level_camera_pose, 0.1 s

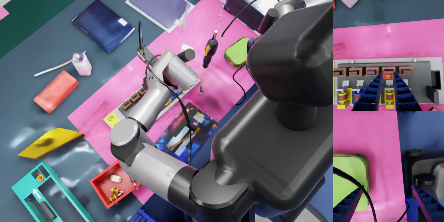R 380 1088 589, 0 100 0, 62 0 -78, 96. L -56 1023 488, -31 89 33, 73 0 68, 22. Camera 1150, 0 94 33, 100 0 0
R595772397500600500562500422096 L486756372469589533573500568022

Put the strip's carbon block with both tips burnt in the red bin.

L486755372469589533573500569000
